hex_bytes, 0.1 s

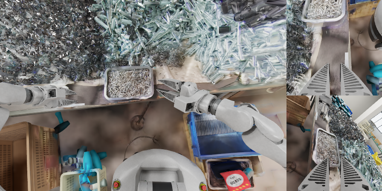R 61 669 254, -68 53 51, 8 -65 76, 35. L -380 795 239, 30 92 24, 12 21 -97, 32. Camera 796, -2 95 30, 100 2 0

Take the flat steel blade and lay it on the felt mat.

800800800800800800B2E7FC8017FE800800800B80
